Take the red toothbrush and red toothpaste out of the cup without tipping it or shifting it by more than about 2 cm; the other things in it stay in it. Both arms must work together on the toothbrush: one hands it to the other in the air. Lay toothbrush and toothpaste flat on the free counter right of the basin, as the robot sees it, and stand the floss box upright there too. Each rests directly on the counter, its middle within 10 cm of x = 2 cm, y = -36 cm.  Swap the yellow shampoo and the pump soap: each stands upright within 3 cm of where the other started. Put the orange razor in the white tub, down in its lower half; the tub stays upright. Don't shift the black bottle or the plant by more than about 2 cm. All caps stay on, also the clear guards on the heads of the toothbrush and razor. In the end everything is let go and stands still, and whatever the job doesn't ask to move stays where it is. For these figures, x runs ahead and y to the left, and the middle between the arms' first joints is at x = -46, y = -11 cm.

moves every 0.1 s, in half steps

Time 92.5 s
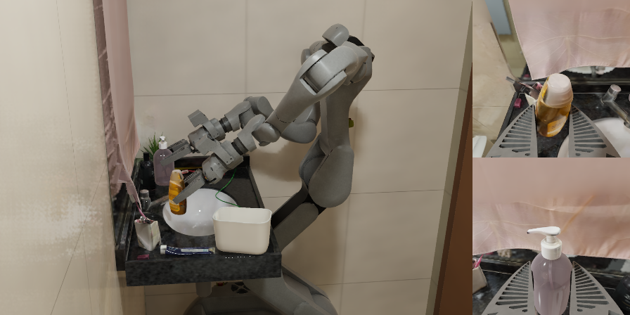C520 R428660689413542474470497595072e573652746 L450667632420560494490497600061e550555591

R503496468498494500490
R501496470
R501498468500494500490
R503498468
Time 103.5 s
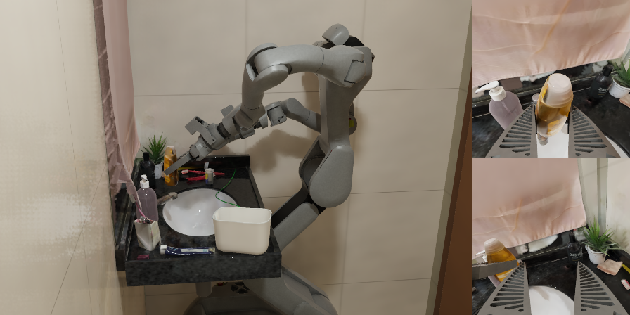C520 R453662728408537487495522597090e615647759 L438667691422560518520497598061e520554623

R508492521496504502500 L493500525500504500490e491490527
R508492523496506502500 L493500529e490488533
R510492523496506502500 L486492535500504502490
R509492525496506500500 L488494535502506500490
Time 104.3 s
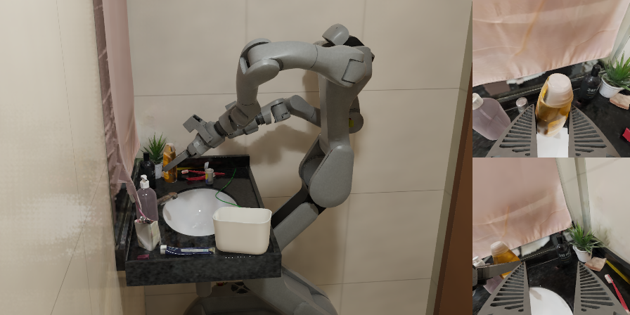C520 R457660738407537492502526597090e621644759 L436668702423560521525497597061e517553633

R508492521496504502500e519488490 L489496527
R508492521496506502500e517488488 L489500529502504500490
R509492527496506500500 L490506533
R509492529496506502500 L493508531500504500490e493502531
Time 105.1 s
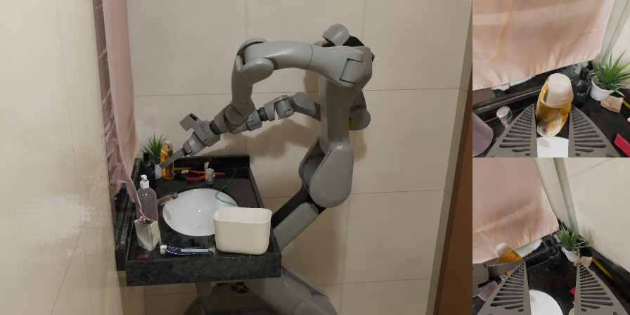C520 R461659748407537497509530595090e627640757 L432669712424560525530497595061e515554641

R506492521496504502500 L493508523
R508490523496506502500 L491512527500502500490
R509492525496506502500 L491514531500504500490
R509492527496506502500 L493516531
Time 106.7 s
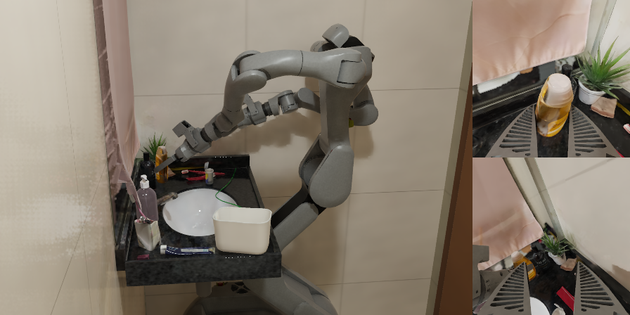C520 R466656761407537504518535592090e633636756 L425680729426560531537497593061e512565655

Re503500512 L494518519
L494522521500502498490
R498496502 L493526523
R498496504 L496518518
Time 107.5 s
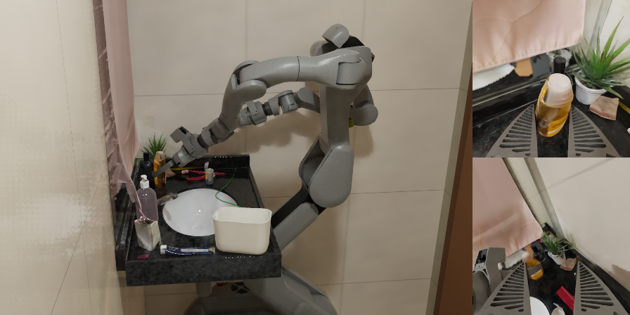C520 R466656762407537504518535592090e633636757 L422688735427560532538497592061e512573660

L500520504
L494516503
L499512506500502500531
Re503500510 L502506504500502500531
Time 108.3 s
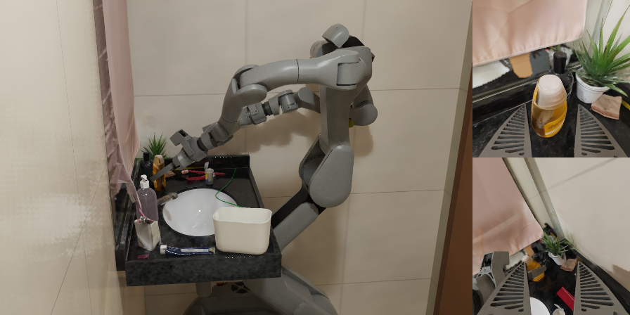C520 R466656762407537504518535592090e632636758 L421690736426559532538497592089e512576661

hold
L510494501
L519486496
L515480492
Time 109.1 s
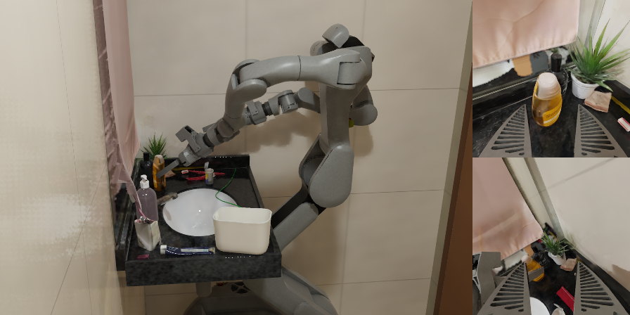C520 R466656762407537504518535592090e632636758 L428686734427560533539496592089e512571657

L511478489
L511478491
L511476489
Re503500512 L511472489
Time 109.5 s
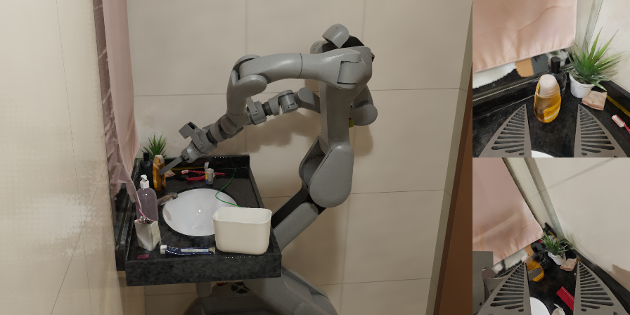C520 R466656762407537504518535592090e632636758 L431682733427560533539497592089e512567654

Re503500514 L509472489
L507474491
L505476492
L505478494
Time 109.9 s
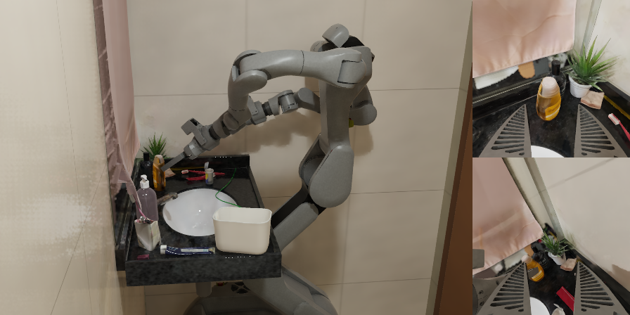C520 R466656762407537504518535592090e632636759 L433678732427560533539497592089e512563652

L505478494
L502478496
L502480498
L502482496
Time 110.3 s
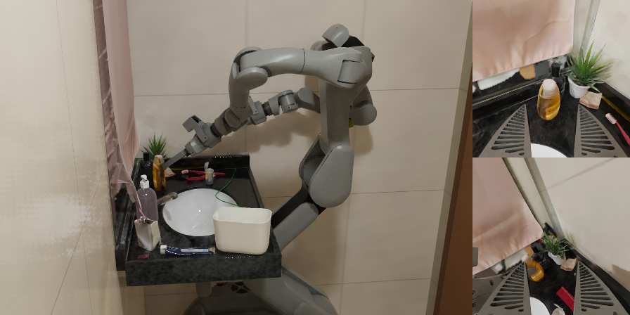C520 R466656762407537504518535592090e632636760 L435675731427560533539497592089e513561651

L502484496
L500484496
L500486498
Re501500512 L500486498
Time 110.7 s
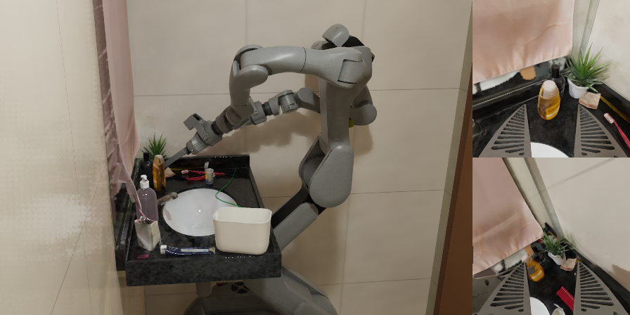C520 R466656762407537504518535592090e632637760 L436673731427560533539497592089e513559650

Re501500514 L500486498e503480506
L500486496e503478508
L502488498
L502488498
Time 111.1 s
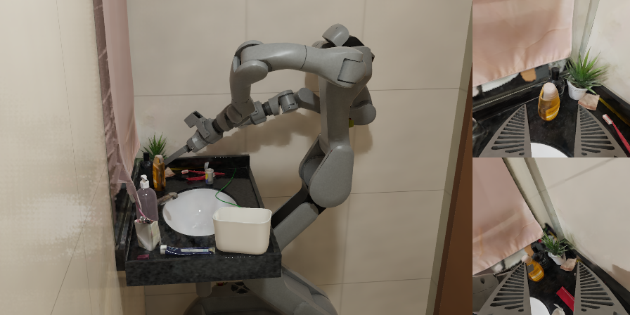C520 R466656762407537504518535592090e632637761 L436671731427559533539497592089e513556651

L502490496
L503490494
L503490492
L501492494
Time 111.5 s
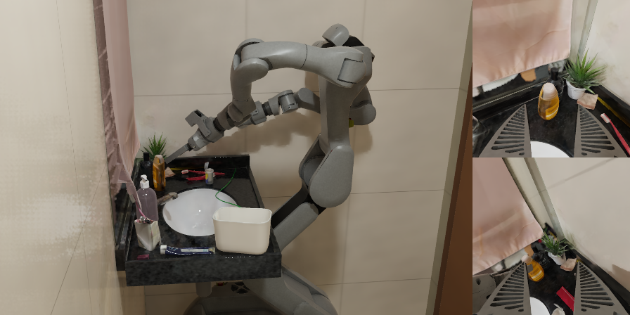C520 R466656762407537504518535592090e632637761 L437669730427560533539497592089e514555651

L498494496e503486508
L496496496e503488510
L498496500
hold
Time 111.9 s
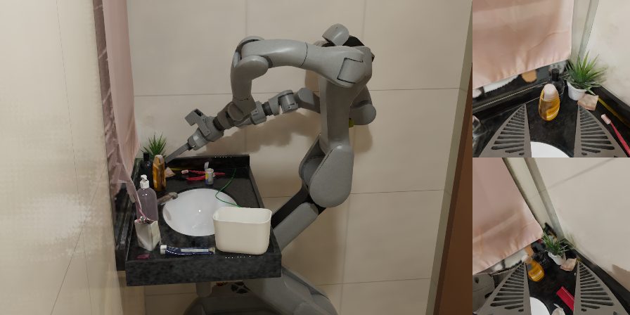C520 R466656762407537504518535592090e632637761 L437669730427559533539497592089e514554652

hold
hold
hold
hold
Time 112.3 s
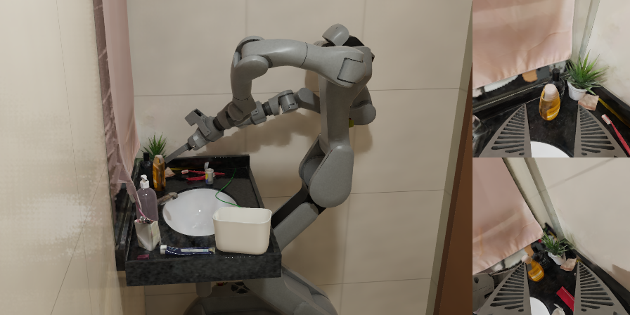C520 R466656762407537504518535592090e632637761 L437669730427560533539497592089e514553652

hold
hold
hold
hold
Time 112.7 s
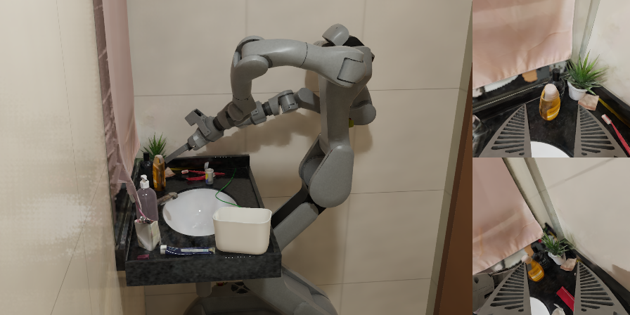C520 R466656762407537504518535592090e632637761 L437669730427560533539497592089e514553652

hold
hold
hold
hold
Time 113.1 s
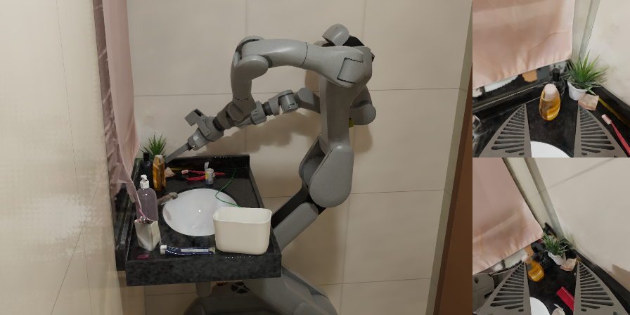C520 R466656762407537504518535592090e632637761 L437669730427560533539497592089e514553652

done
